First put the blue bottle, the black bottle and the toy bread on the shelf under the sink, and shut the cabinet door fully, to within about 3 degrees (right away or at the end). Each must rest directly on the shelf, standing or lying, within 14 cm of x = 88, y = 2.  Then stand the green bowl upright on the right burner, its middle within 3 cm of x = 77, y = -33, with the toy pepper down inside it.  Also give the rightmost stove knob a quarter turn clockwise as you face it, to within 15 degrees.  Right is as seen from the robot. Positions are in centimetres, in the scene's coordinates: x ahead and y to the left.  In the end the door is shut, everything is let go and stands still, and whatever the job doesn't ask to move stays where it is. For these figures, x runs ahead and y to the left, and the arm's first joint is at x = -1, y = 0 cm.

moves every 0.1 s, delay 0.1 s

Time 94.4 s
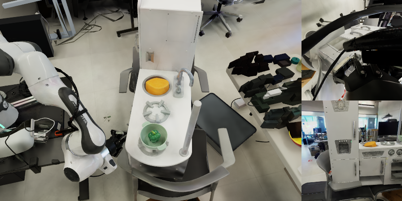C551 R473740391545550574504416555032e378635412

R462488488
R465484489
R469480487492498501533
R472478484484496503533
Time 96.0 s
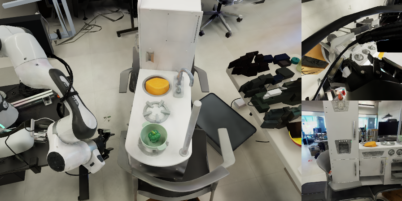C551 R460732380536572559508434575065e372622420

hold
hold
R501502499
R501502499
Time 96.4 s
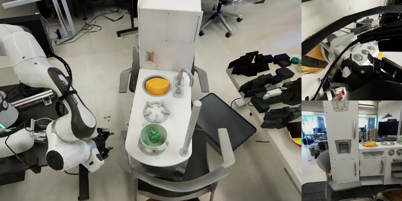C551 R460731380537572559507434575065e371621421

R501501499
R501501499
R501501499
R501501499
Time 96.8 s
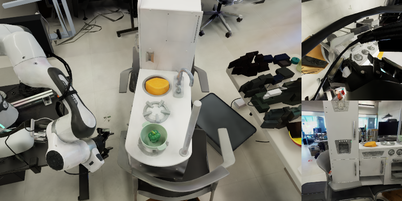C551 R460731380537572559507434575065e371621421

R501501499
R501501499
R501501499
R501501499
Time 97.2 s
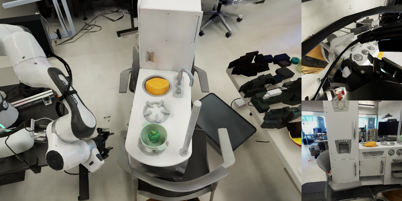C551 R460731380537572559507434575065e371621421

R501501499
R501501499
R501501499
R501501499
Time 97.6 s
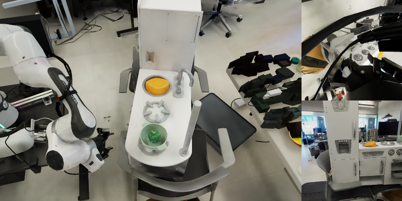C551 R460731380537572559507434575065e371621421

R501501499
hold
R502500499
done
